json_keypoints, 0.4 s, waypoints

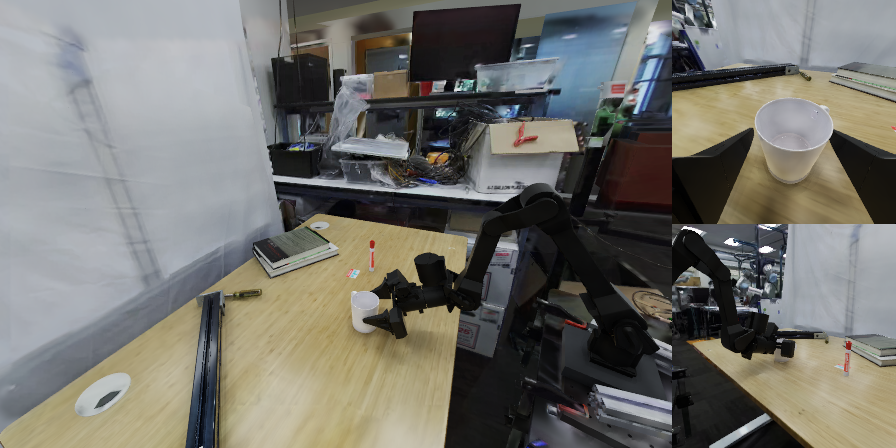R 472 163 60, 82 49 -30, 52 -86 1, 86. Camera 181 636 545, 58 -71 -40, -78 -62 -4
{"arm": {"points": [373.9, 104.0, 96.5, 444.6, 208.3, 59.8, 499.3, 117.5, 60.5]}}

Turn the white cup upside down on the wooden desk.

{"arm": {"points": [377.3, 106.3, 81.6, 448.2, 210.3, 44.8, 502.8, 119.6, 45.6]}}
